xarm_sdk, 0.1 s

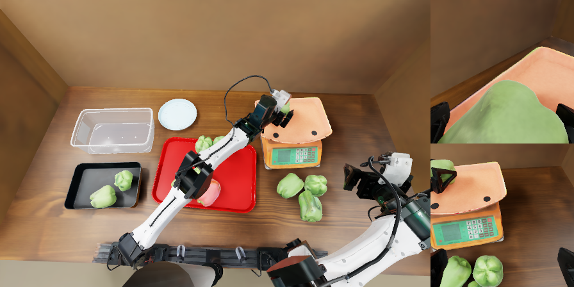R 229 -430 282, 84 -7 -54, -8 -100 0, 95. L 554 -265 160, 70 -65 -28, -68 -73 0, 95. Camera -4 -12 845, 48 2 -88, 3 -100 0
right.set_servo_cartesian([229.3, -429.6, 282.0, -179.7, -57.6, -5.0])
right.set_gripper_position(843)
left.set_servo_cartesian([553.9, -265.4, 159.7, 179.5, -73.8, -42.4])
left.set_gripper_position(837)

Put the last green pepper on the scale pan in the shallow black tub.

right.set_servo_cartesian([229.5, -429.3, 282.2, -179.6, -57.6, -5.0])
right.set_gripper_position(850)
left.set_servo_cartesian([553.9, -265.3, 156.9, 179.7, -73.3, -42.7])
left.set_gripper_position(847)
